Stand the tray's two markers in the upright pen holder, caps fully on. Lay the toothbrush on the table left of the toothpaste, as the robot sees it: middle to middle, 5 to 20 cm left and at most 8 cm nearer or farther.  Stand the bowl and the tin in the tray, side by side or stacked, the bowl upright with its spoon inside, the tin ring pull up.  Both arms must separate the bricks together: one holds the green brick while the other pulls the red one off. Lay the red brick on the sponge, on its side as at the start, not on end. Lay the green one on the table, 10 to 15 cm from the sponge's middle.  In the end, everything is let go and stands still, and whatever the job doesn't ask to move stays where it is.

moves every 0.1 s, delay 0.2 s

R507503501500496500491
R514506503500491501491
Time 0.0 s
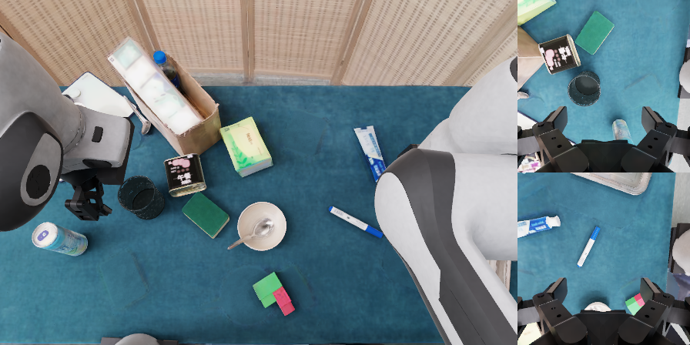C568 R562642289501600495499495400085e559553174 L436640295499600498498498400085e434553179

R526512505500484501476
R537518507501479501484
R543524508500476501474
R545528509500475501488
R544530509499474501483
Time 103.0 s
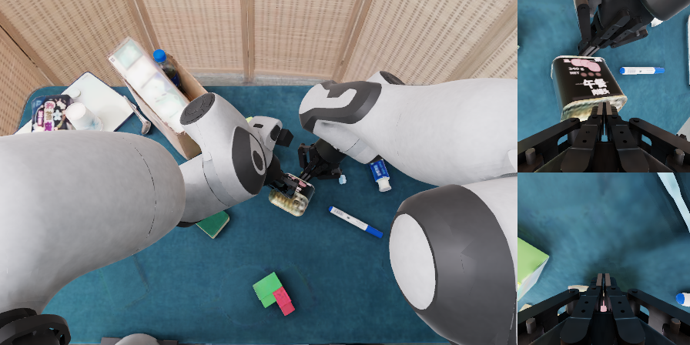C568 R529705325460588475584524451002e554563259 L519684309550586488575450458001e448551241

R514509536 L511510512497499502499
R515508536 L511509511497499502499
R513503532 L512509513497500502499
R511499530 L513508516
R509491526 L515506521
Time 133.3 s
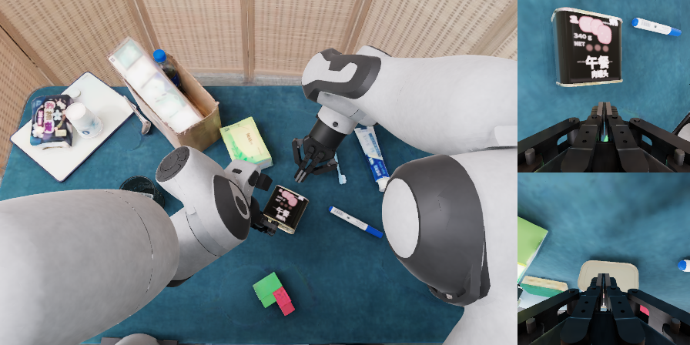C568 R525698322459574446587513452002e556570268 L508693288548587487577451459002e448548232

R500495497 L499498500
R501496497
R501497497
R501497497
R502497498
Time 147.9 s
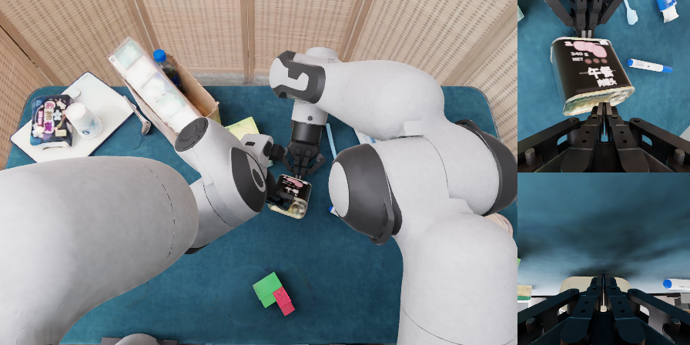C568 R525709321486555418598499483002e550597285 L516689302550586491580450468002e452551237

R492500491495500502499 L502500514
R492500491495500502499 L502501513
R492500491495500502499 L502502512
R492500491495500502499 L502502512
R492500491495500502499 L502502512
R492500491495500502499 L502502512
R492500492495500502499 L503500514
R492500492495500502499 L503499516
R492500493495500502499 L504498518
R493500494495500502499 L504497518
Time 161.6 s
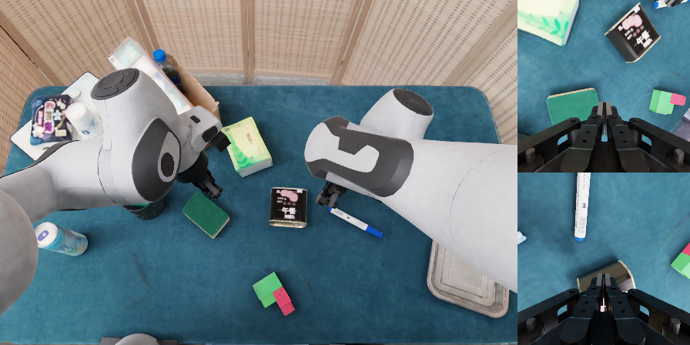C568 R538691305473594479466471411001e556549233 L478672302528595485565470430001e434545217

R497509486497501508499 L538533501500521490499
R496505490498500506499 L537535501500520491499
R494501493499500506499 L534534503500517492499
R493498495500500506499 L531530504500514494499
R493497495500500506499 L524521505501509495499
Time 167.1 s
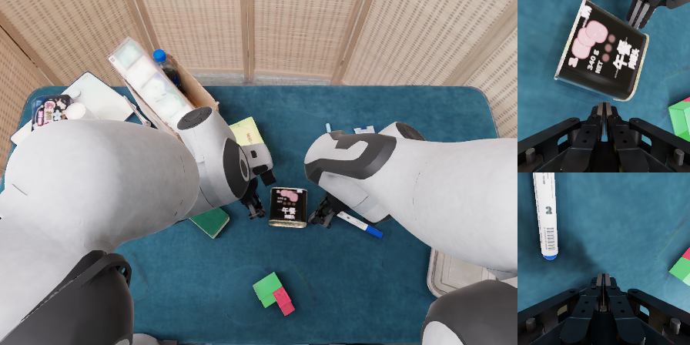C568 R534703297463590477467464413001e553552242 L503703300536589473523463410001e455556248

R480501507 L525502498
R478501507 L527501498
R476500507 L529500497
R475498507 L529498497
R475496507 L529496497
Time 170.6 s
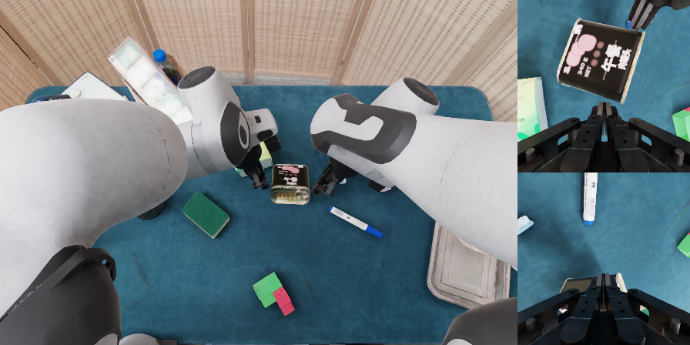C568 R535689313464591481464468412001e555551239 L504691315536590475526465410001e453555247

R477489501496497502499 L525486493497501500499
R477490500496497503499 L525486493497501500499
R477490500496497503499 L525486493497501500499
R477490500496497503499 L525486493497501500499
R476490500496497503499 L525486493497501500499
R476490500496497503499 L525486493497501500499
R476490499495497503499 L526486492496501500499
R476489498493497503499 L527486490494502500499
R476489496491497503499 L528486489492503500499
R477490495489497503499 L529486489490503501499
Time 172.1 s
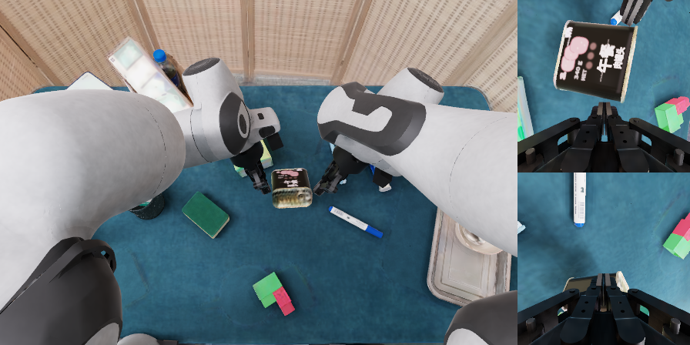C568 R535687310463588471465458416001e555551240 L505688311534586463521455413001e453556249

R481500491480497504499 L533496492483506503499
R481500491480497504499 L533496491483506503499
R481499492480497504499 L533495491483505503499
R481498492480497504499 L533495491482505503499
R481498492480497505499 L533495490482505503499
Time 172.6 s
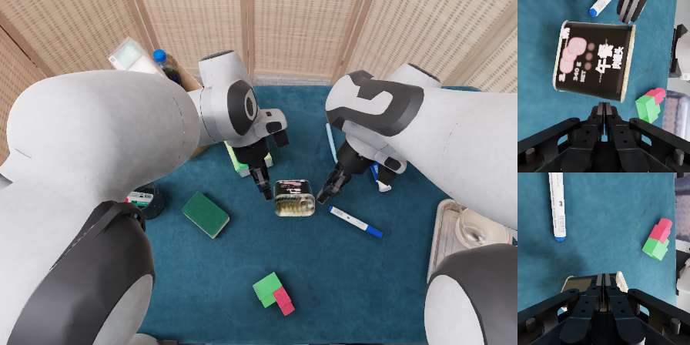C568 R537687305460580455466442426001e555554246 L506689307530578445515439422001e456561256

R481498492481498505499 L533495490482505503499
R482498493481498505499 L534495490483505503499
R482497493481498505499 L534495489483505503499
R482497494481498506499 L533495489483505504499
R482497495481499506499 L533495488482505504499
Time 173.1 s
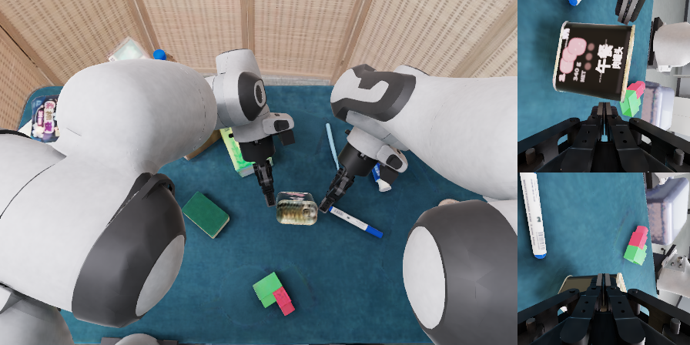C568 R538688300458568440469427439001e554559254 L508689303524566429511425435001e459568264

R482497496481499506499 L533495488483505504499
R481497500485499505499 L531495491487504503499
R480497501486499505499 L531495491488504504499
R480496501487499505499 L530494491488503504499
R479495502488499504499 L529493491489503504499
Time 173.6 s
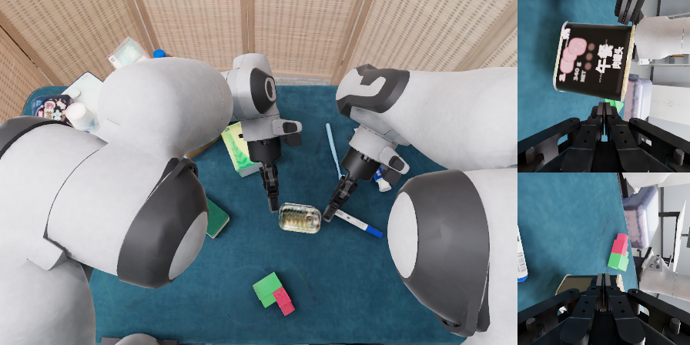C568 R540688295456555429472416453001e555564261 L510690300518553417508415448001e462577271

R479496502489499504499 L529493491489502504499
R479496503488500505499 L528493490489502504499
R479496503489500505499 L528493490490502504499
R479496505490500504499 L528494491491502504499
R479496508492500504499 L527494492493502503499
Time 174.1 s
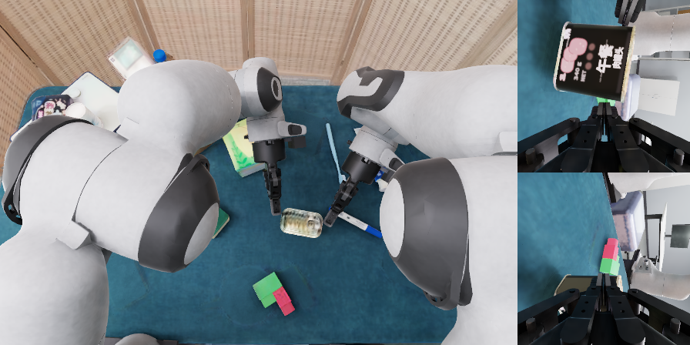C568 R541688292455545423475411463001e555568266 L511690298513543411508410458001e464583275

R478496509494500503499 L526493493495501503499
R478495510496500503499 L526492494496500503499
R478495510496500503499 L525491494497500503499
R478494510496500503499 L525491493497500503499
R478494510496500503499 L525491493497500503499
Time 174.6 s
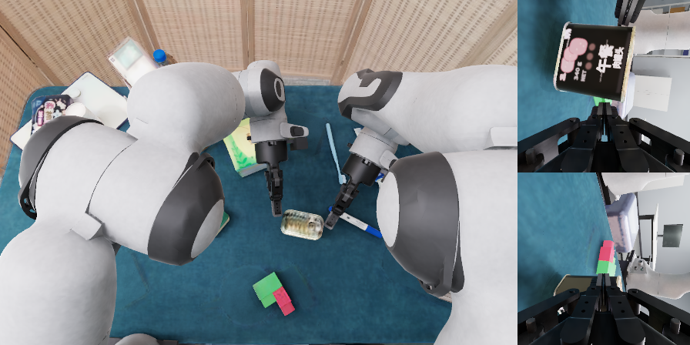C568 R541688291454542422476409466001e555570268 L511690298512540409507408461001e465586277

R478494510496500503499 L525492492497500503499
R478495511497500503499 L525492492497500503499
R478497511496500503499 L525494492496500503499
R478499511496500503499 L525496492496500503499
R478502511495500503499 L525499492495500504499
R478506512494499503499 L525502493494501504499
R479508513493499504499 L525505494493501504499
R480510514493499504499 L524506496493501504499
R481510515493500504499 L524506497493501503499
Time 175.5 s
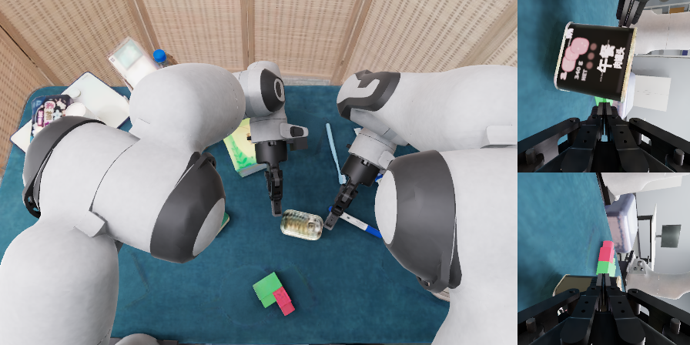C568 R541689291454541421476409467002e555571269 L511692298511539409507408462001e465588278

R483510515494500504499 L523505498494500503499
R486508514495500504499 L519502498495500503499
R488507512497500503499 L515503499497500504499
R492506509497500503499 L510503500497500504499
R496506506498500503499 L505502501497500504499
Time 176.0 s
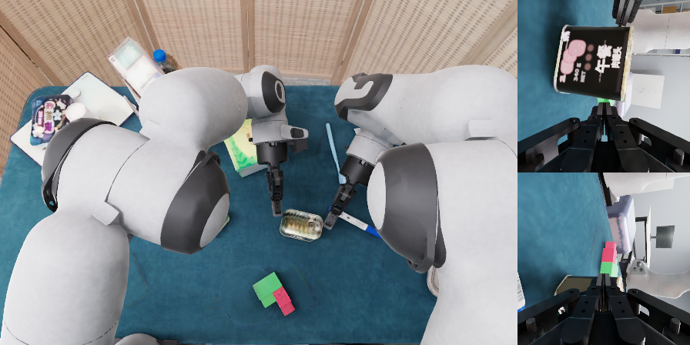C568 R541693292455537419477407471002e555576273 L512694299511535407507406466001e465593281

R500506504497500503499 L500501501497500504499
R504506502497500503499 L496500502497500504499
R510504502498500503499 L491498503497500505499
R515501502498500503499 L487496504497501505499
R518494502499500502499 L484491505499501505499
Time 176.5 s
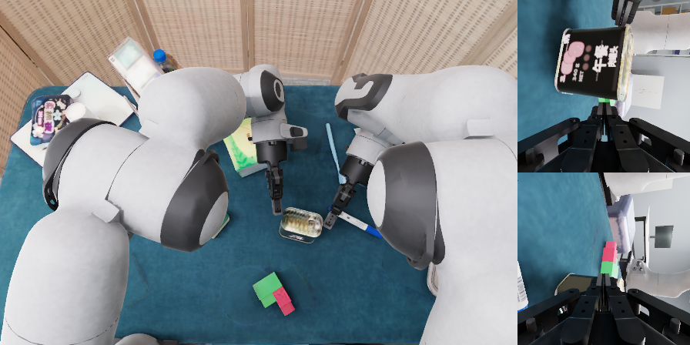C568 R541694292454536419477407471002e556576273 L512695300512535407506406466001e465594281

R520488501500499502499 L483486505500501504499
R518476503 L485476505501502505499
R515465504 L487467505500502505499
R509455505506495498525 L481456504505502505499
R505450506511493495525 L473449503510502505499
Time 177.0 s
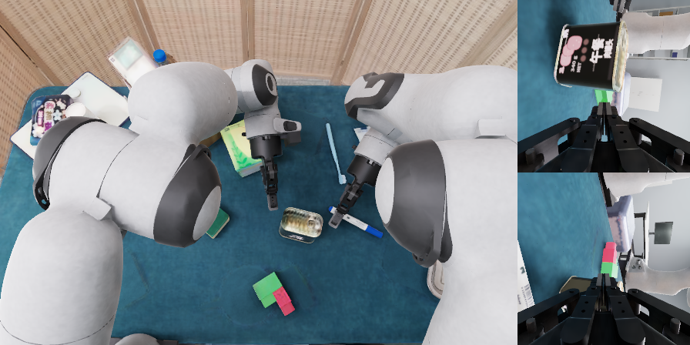C568 R545692293451536420478407472002e558575272 L509691302514534407506406467001e462592281

R499455502516492491540 L461453499517501506499
R493462496520492489540 L452458493522500506499
R493477491516493490529 L459473489518500505499
R492485487516493490536 L457478484519500505499
R493491487517493490524 L455482483520501506499
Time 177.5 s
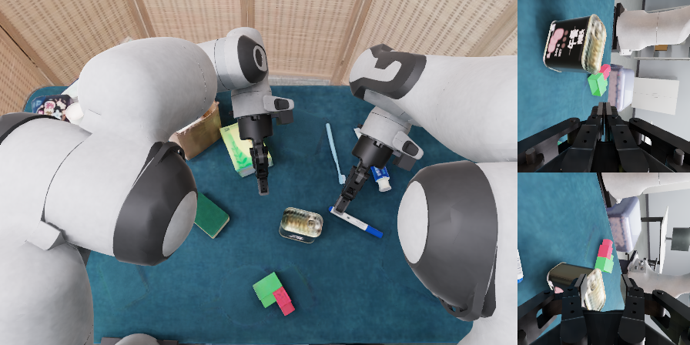C568 R544678297457551425475414456047e557564261 L502676306515548413507412453001e458577273

R497497489513494491520 L462490485516501506499
R496496490515493491516 L460486486518501506499
R495496492517493490508 L457483487520502507499
R496497493515494492508 L463486489517502506499
R494496492516494492500 L460482488519502507529
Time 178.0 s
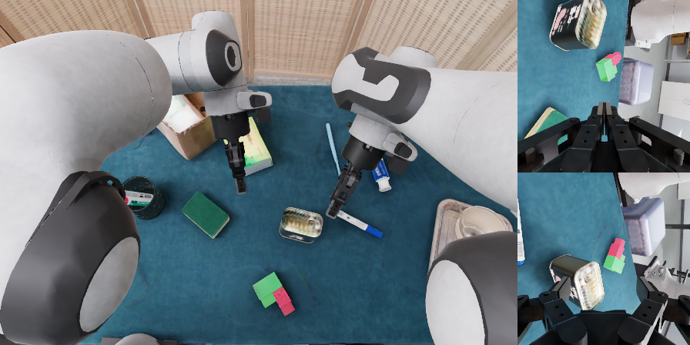C568 R539675296468571437470429436085e556553244 L489668305515567428511426434001e450559256

R493497492518493491500 L457480488521502508529
R496499493515494492500 L463485489517502508529
R493500492517493491500 L465484488516502507540
R492501493519492491500 L466486489516501508535
R491505494522492490500 L471491492513501508540
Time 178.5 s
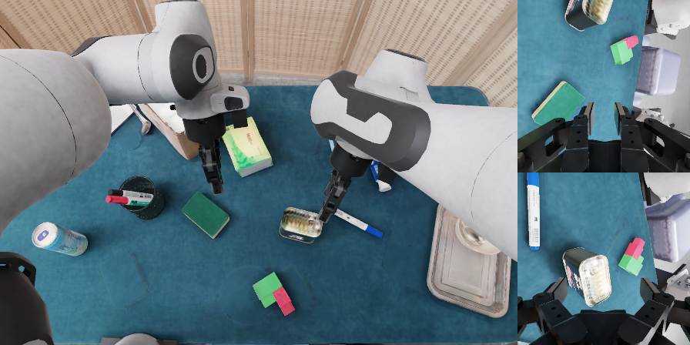C568 R535675296477583450469445422085e557549232 L478662303512580442512441420027e443551241

R489506493524491490500 L477494492510500507540
R488508492524491490500 L484497493506499506532
R490508491522492491500 L488500495504499506520
R492507492517493493500 L489502497502499506508
R495506493514494495500 L490503498502499506500
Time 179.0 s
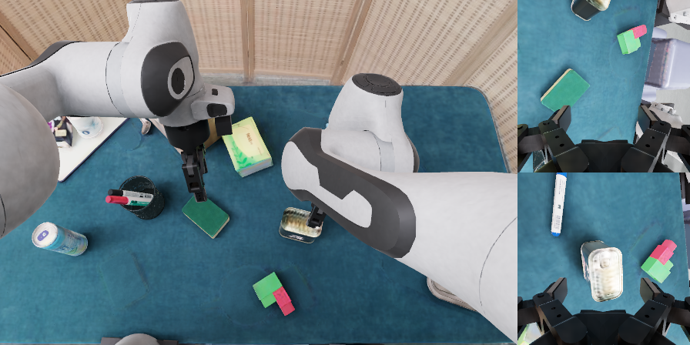C568 R530678296490596475472473408085e558546220 L472658302510587452512451414081e438547230

R497506496511495495500 L490503499502499506500
R498506498510496495500 L490503499502499506500
R497506498510496495500 L493501498502500505500
R497504498508496496500 L496500498501500503500
R497503497507496497500 L499499498
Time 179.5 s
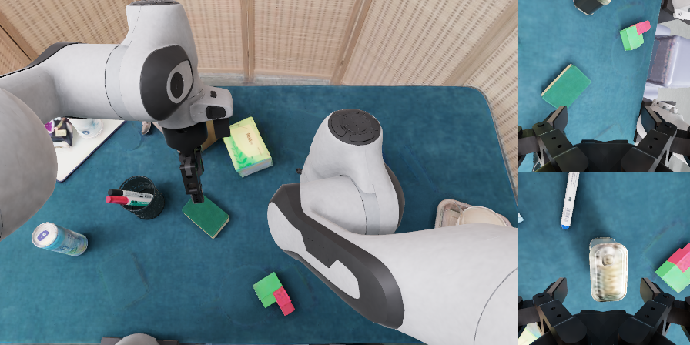C568 R528681295496600491475491404085e559545213 L470659301507588453514452413085e438547229

R498501498506496497500 L501499498
R499500498504497498500 L501499499
R500499498503498498500
R501498498502498498500
R501497499
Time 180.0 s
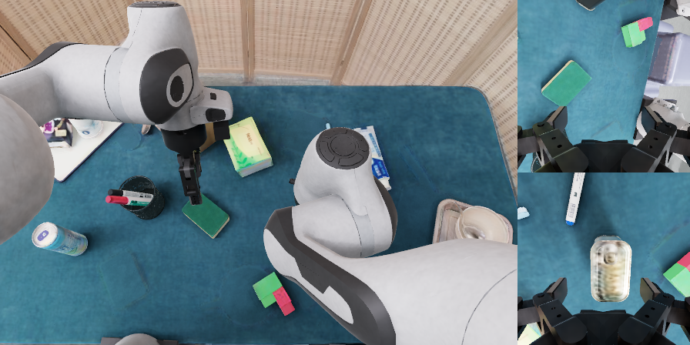C568 R526683295498600499478498403085e558545212 L470658301505588453515453413085e438546228

R501497499
R501497499
R501498498
R500499498
R500499498
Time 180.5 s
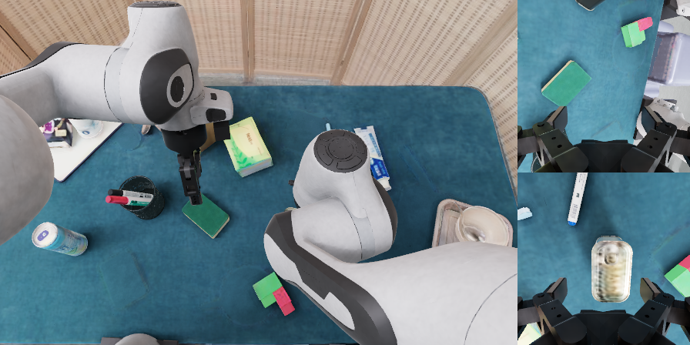C568 R526683295500600500479500402085e558545212 L470658301505588453515453413085e438546228

hold
hold
hold
hold
hold
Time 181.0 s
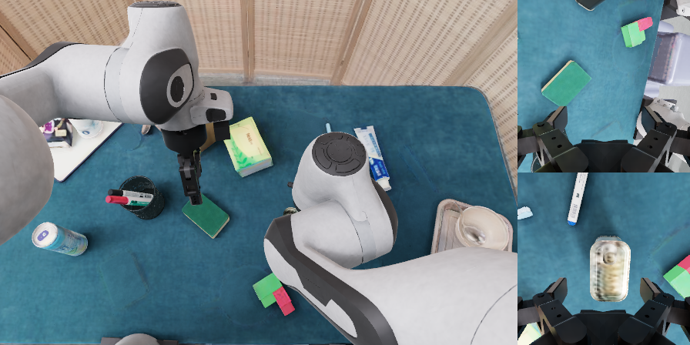C568 R526682295500600501479501402085e559545211 L470658301505588453515453413085e438546228

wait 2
R499508496499501500500
R499516492499502500500
R499529492
R498540496
R497543500
R497542503
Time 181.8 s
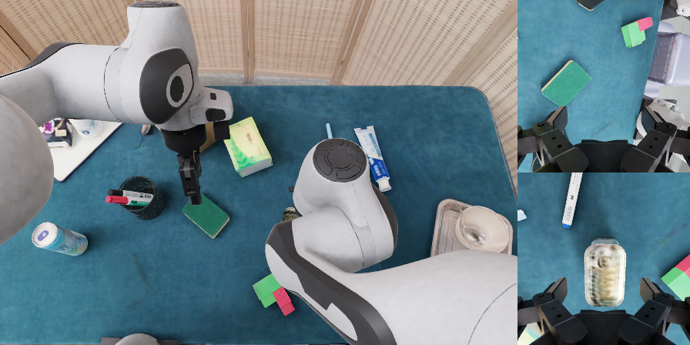C568 R527685292500600500478500402085e559545212 L470658301505588453515453413085e438546228

R496534505
R496526506
R496518506
R495512507
R495508508
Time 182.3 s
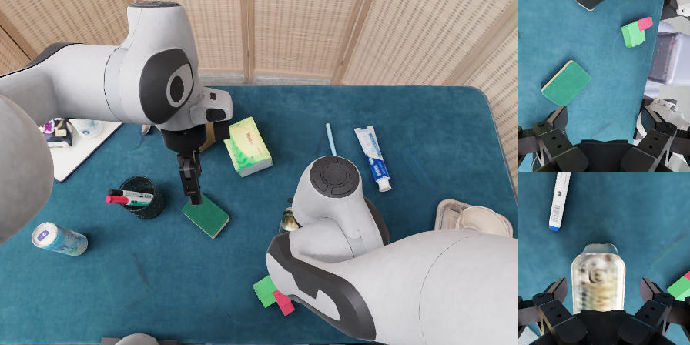C568 R527695291500600500478500402085e555546221 L470658301505588453515453413085e438546228

R495508508
R495508508
R495508508
R495508507500501500460
R496507505499501500460
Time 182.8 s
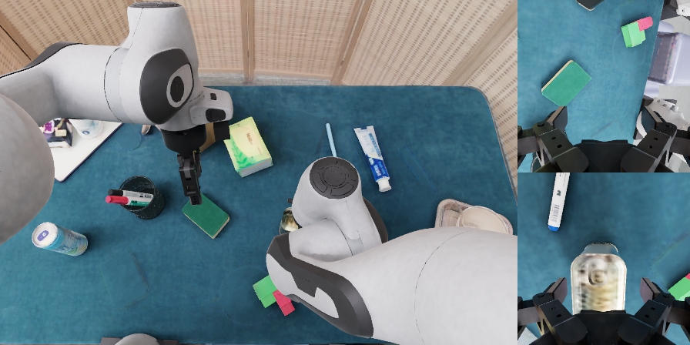C568 R527696291500600500478500402085e554546222 L470659301505588453516453413085e438546228

R497505503499501500460
R499503502499501500460
R500500500500500500500
R500500500
hold
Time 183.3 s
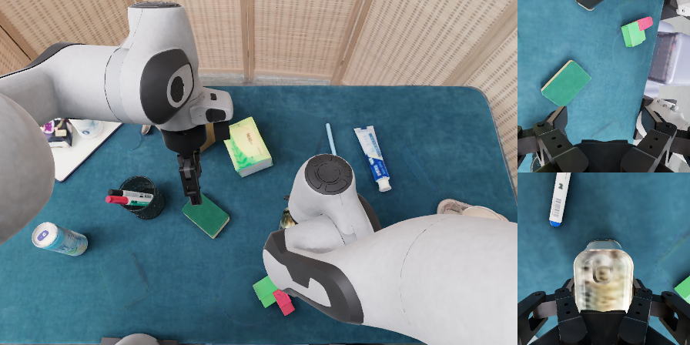C568 R526697293500600500478500403054e553547225 L470659301505588453516453413085e438546228

R500500500500500500514
R500492500500500500460
R500485500500500500460
R500473500500500500460
R500500500500500500460
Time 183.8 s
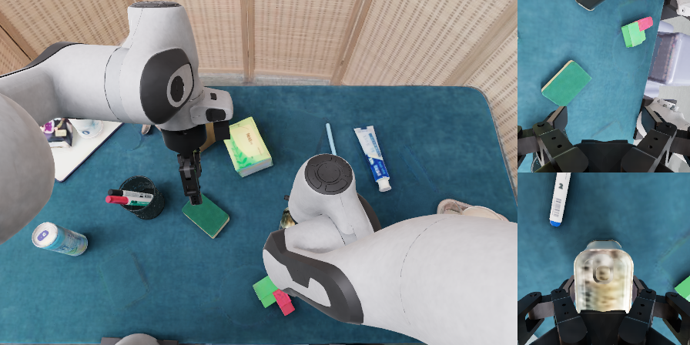C568 R526697293500600500478500403057e553547225 L470659301505588453515453413085e438546228

R500500500500500500460
R500501500500500500460
R501499499
hold
R501491499
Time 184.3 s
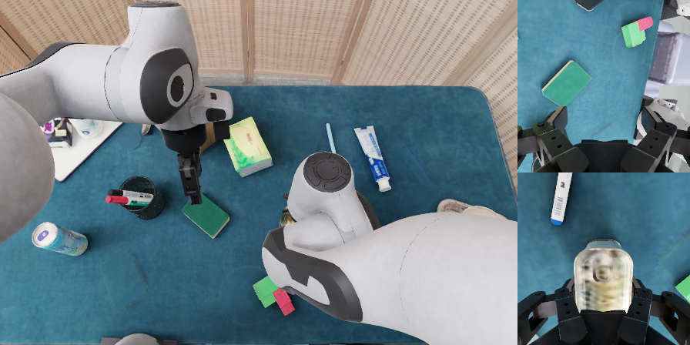C568 R525697293501600500478500403054e553547225 L470659301505588453515453413085e438546228

R501483499
R506466501
R511449502
R530438508
R548431512502501501490
R546444508503500501490
R550456504
R548467500
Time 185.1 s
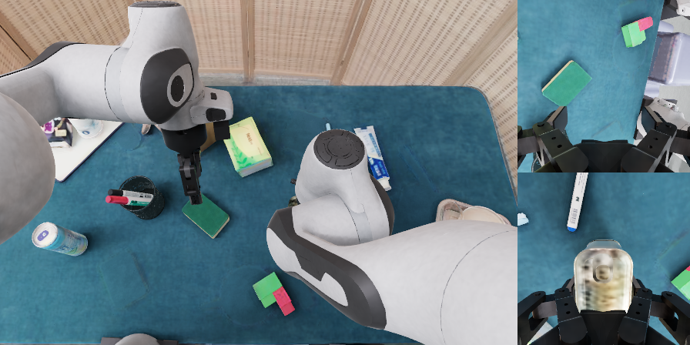C568 R532684298500600498475499403054e558545217 L470659301505588453515453413085e438546228

R550473498501498500490
R540477496
R543479496
R545480495501498500490
R551480495
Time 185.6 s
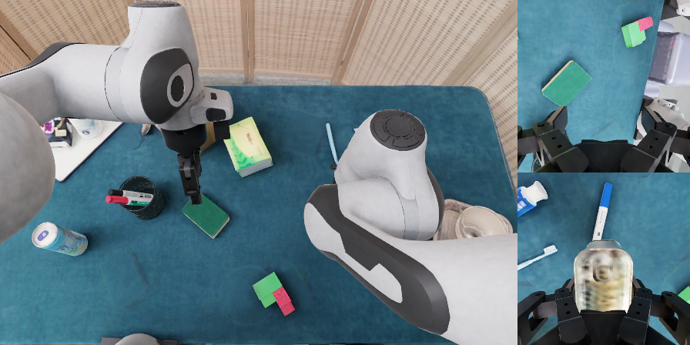C568 R546679301500600499474499404054e562545210 L470659301505588453515453413085e438546228

R542481494
R543481492501498500490
R544481490
R548482488501498500490
R540482489
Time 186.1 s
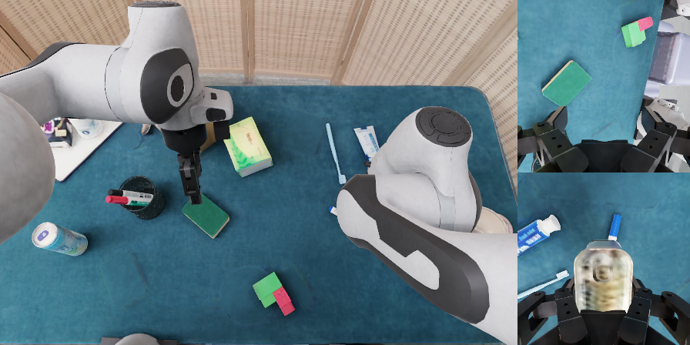C568 R560679302500600499473499404054e564545209 L470659301505588453515453413085e438546228

R541482486
R542482483501498500490
R546482481
R536482482
R537482480
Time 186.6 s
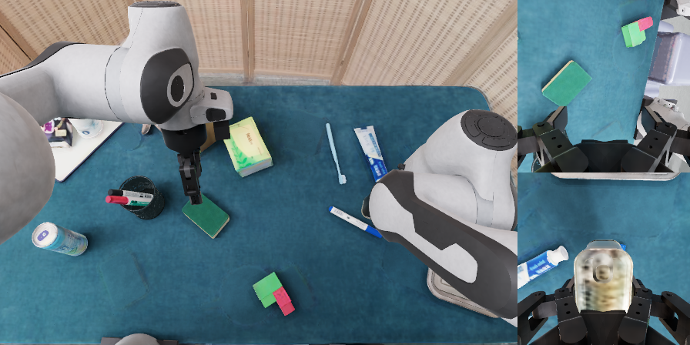C568 R576679301501600499472499404054e566545208 L470659301505588453515453413085e438546228

R537482477501498501490
R541482474
R533483477
R533483474502498501490
R533483471
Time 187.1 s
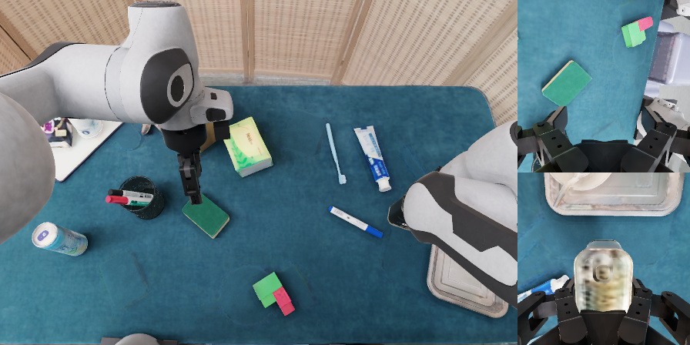C568 R591678296501600498470499404054e567545206 L470659301505588453515453413085e438546228

R535484468
R527484471502498501490
R526485468502498501490
R525487465502498501490
R528488461502498502490
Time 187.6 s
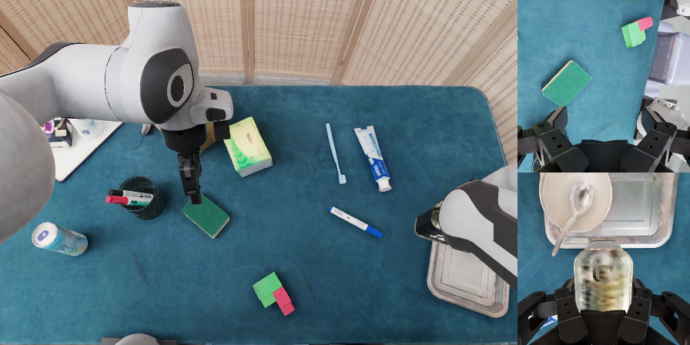C568 R605678290502600498469499405054e568546203 L470659301505588453515453413085e438546228

R520489467503498502490
R518492464503498502490
R516496462503497502490
R517499458503497501490
R511497466504497501490
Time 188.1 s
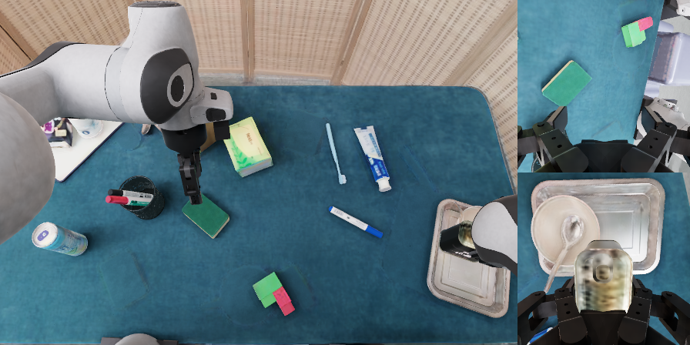C568 R618679279502600497467498406054e569546200 L470659301505588453515453413085e438546228

R510503468504497501490
R509509470505497501490
R510513470505497501490
R506525476504497501490
R502535484503497501490
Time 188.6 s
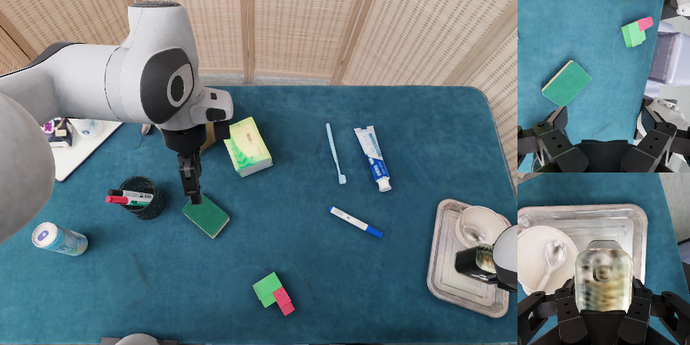C568 R625682269501600497467497406054e570546199 L470659301505588453515453413085e438546228

R498535491502497500490
R495531496501497501490
R493522500500497501490
R493514502501497501490
R494507503502498501490
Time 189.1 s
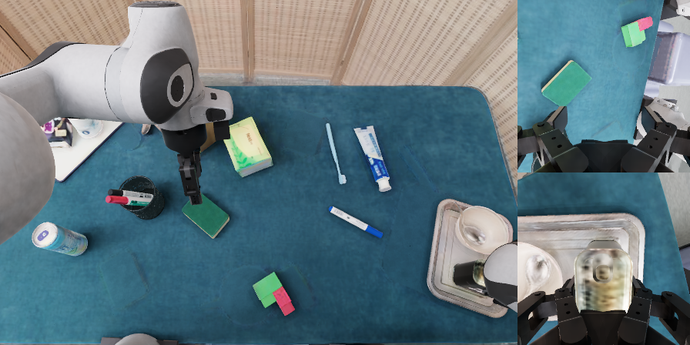C568 R628693264502600499467499406054e573546206 L470659301505588453515453413085e438546228

R494503502503498502490
R495500502503498502490
R494500501503498502490
R494499501503498502490
R494499501503498502490
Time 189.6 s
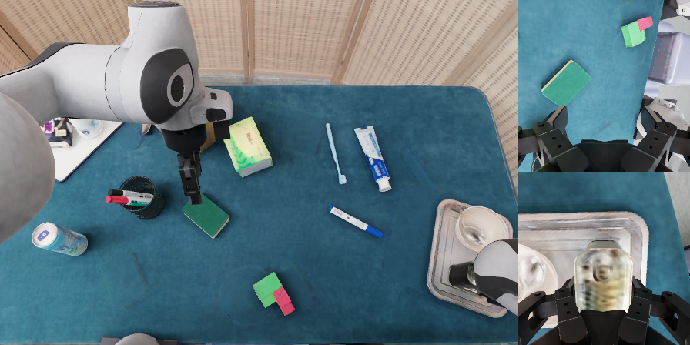C568 R628696264502600498467499406054e575546213 L470659301505588453515453413085e438546228

R493499501503498502521
R493499501502498502521
R493499501502498502521
R493499501502499502514
R494499500
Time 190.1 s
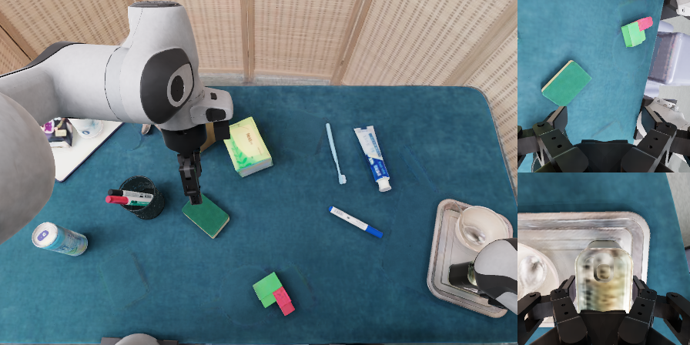C568 R628696264502600499469499405073e575547213 L470659301505588453515453413085e438546228

R494499499
R495499499
R495499500
R497498501
R498497501
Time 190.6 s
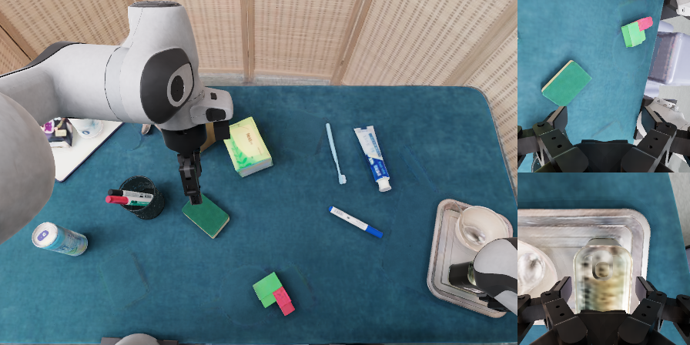C568 R627697264500600499469499405075e575547212 L470659301505588453515453413085e438546228

R499497501
hold
R500492499
R500486498
R500470498
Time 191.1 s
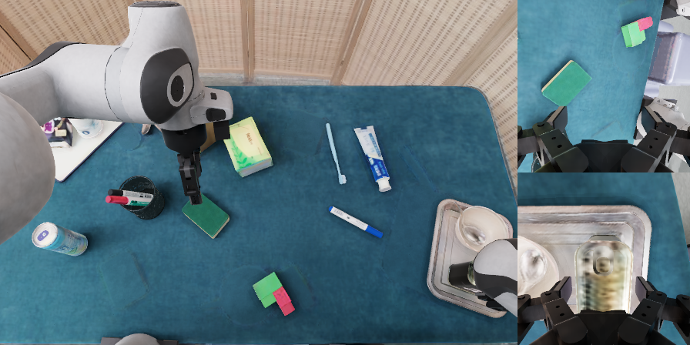C568 R626696265500600501469501405075e574546210 L470659301505588453515453413085e438546228

R500456498
R498444505
R497437511499502498500e477509431
R494442516499502497500e481510445
R492451517498502496500
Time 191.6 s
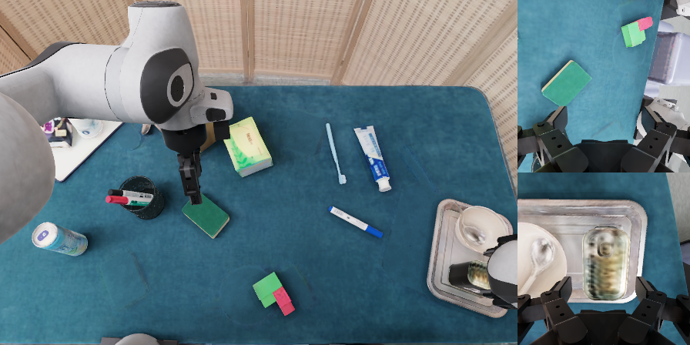C568 R624686266497600502471501404075e571547197 L470659301505588453515453413085e438546228

R496469511497502496500
R501484504495502497500
R505495499494502497500
R508499496494502497500
R509499497494502497500
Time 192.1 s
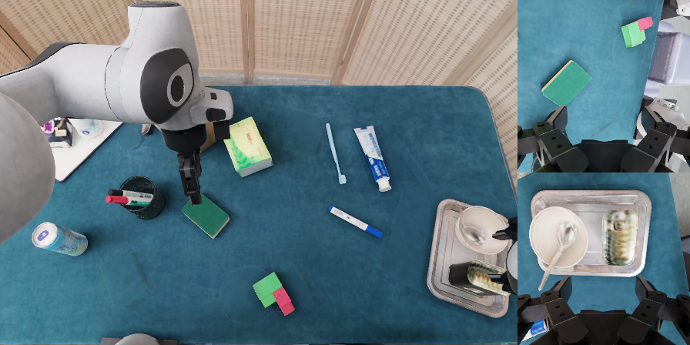C568 R619671272498600506471505404075e566550182 L470659301505588453515453413085e438546228

R509499497494502497500
R509499498494502497500
R507500499496501497500
R506502500497501498500
R504504500
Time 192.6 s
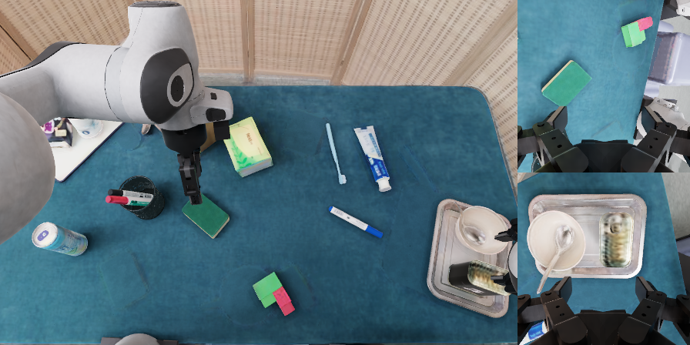C568 R620670271500600502469502405075e566550182 L470659301505588453515453413085e438546228

R503504499
R502503499
hold
hold
hold
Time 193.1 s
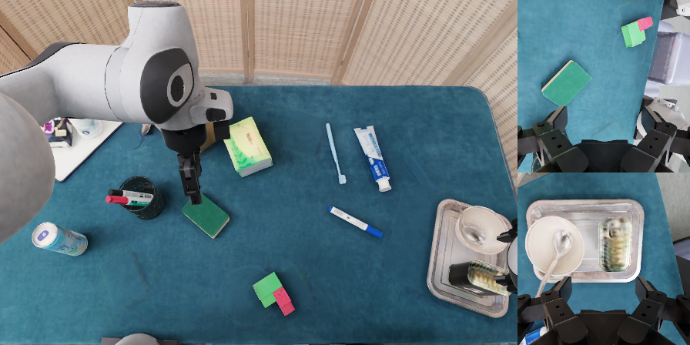C568 R621671271500600499469499405075e566549184 L470659301505588453515453413085e438546228

R499499501
hold
hold
hold
hold
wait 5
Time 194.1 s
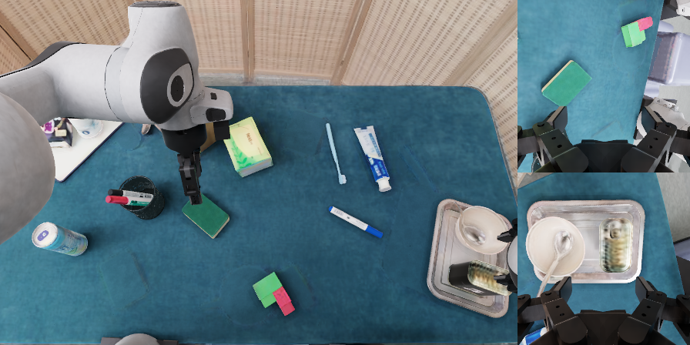C568 R622671271501600500469500405075e566549185 L470659301505588453515453413085e438546228

L505504495501504498500
L509509490502508496500
L516516482504514492500
L522523475506518489500
L526527470508521487500
L526527466509521487500
L524525465510522486500
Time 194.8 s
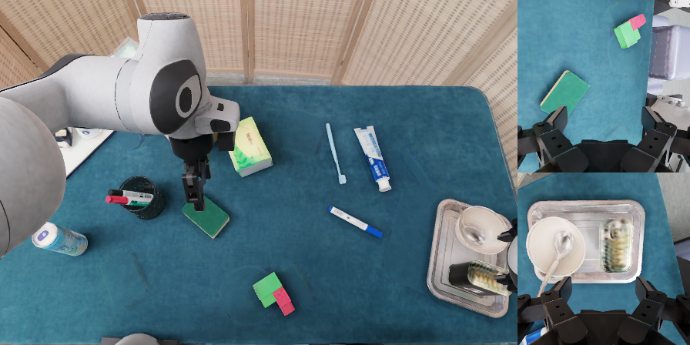C568 R622671271501600500469500405075e566549185 L474663298506588453499453412085e438546228

L523523465510522486500
L522522465510522486500
L522522466510522486500
L522522466510522486500
L522522466510522486500
